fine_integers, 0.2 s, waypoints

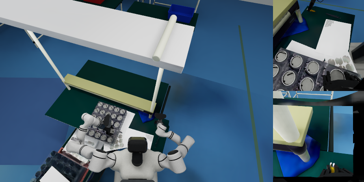R 393 -215 52, 52 -9 -85, -18 -98 0, 16. L 267 220 136, -1 -43 -90, -100 1 0, 47. Camera -123 14 1387, 55 0 -84, 1 -100 1
39319,-21461,5210,29661,-2662,8440,1632,26707,21952,13551,19660,-19772,4413,4692

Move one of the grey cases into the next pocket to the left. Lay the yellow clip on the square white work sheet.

38386,-20552,5789,29914,-1396,8366,0,25915,23849,14096,19660,-19842,4354,3686
